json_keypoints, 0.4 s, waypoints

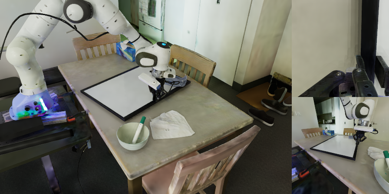R 596 -245 34, -5 10 -99, -21 97 11, 20. Camera -48 -1231 822, 42 72 -55, 86 -51 0
{"arm": {"points": [602.4, -256.8, 153.0, 600.4, -264.7, 31.6, 591.8, -225.7, 35.8]}}

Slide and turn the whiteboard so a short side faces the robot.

{"arm": {"points": [554.6, -245.8, 185.4, 554.5, -251.3, 65.1, 555.1, -231.2, 65.9]}}
